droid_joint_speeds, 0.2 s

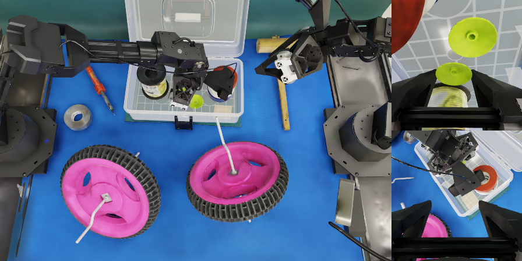R joints -16 -38 43 -1 37 31, 93 -169 261, 22 71 -67, 74 -57 -36, 61. L joints 15 39 -15 8 78 24, 146 32 24, 5 26 -97, -98 19 0, 42. Camera -266 -23 805, 35 1 -93, 0 -100 -1

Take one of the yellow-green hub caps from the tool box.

[0.00, 0.00, 0.00, 0.00, 0.00, 0.00, 0.07, -0.01, -0.20, -0.20, -0.01, 0.43, 0.05, 0.46]
